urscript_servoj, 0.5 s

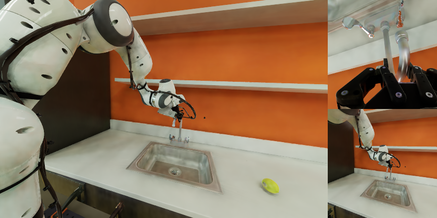R joints -12 26 -5 -109 9 173 -3, 734 -240 329, 57 -18 -80, 39 92 7, 36. Camera -94 -348 539, 95 25 -15, 27 -96 5
servoj([-0.2145, 0.4601, -0.0942, -1.9092, 0.1592, 3.0164, -0.0546])
rq_move(152)

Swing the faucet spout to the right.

servoj([-0.7975, 0.5272, 0.4429, -1.8451, 0.1195, 2.9534, -0.9517])
rq_move(151)
